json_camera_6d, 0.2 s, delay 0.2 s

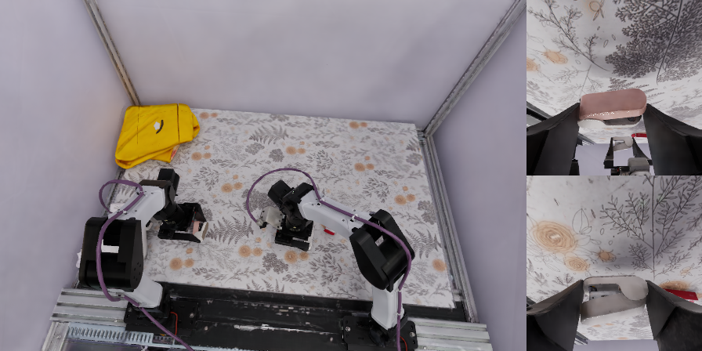R 130 198 993, 2 54 84, 23 -82 52, 65. L -204 172 990, 21 54 81, 16 -84 52, 65. Camera 987, 2 -52 -86
{"right": {"position": [0.130, 0.198, 0.993], "rotation": [-0.972, -0.185, 0.142, 0.232, -0.820, 0.523], "gripper": 0.065}, "left": {"position": [-0.204, 0.172, 0.990], "rotation": [-0.965, -0.020, 0.262, 0.158, -0.841, 0.518], "gripper": 0.065}}

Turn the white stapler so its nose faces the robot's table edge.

{"right": {"position": [0.124, 0.202, 1.004], "rotation": [-0.997, -0.073, 0.030, 0.078, -0.852, 0.517], "gripper": 0.054}, "left": {"position": [-0.204, 0.172, 0.990], "rotation": [-0.965, -0.020, 0.263, 0.158, -0.841, 0.517], "gripper": 0.058}}
